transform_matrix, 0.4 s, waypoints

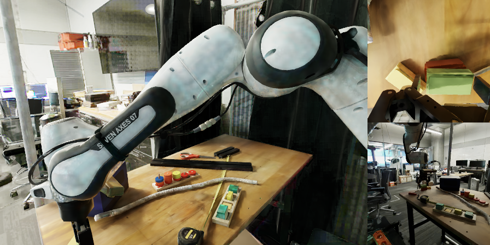R 579 384 39, 0 0 -100, -100 9 0, 78. Camera 93 461 471, 71 -65 -25, -68 -73 -5
matrix: -0.086 -0.996 -0.005 0.579 -0.996 0.086 0.000 0.384 0.000 0.005 -1.000 0.039; gripper: 0.078

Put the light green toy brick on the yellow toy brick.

matrix: -0.084 -0.996 -0.004 0.578 -0.996 0.084 -0.001 0.382 0.002 0.004 -1.000 0.042
